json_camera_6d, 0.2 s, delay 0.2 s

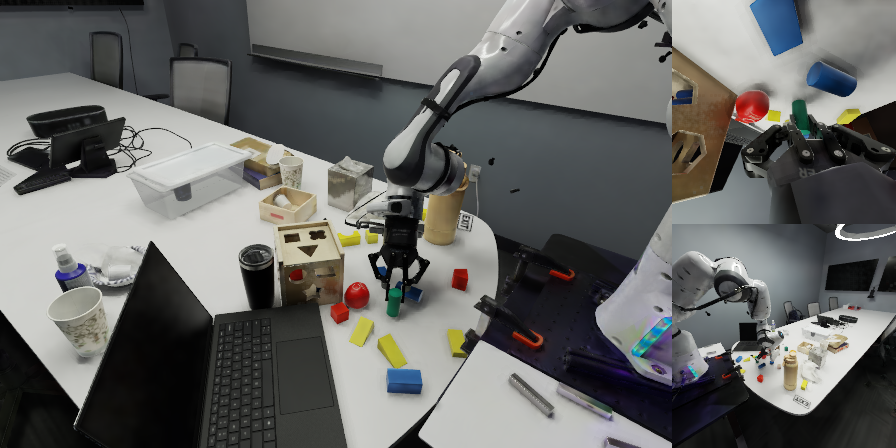R 128 158 799, -12 98 -14, 99 10 -13, 29. Camera 609, 2 -84 -54
{"arm": {"position": [0.128, 0.158, 0.799], "rotation": [0.111, 0.148, 0.983, 0.987, 0.100, -0.127], "gripper": 0.029}}

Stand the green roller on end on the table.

{"arm": {"position": [0.132, 0.154, 0.798], "rotation": [0.110, 0.139, 0.984, 0.987, 0.099, -0.124], "gripper": 0.000}}
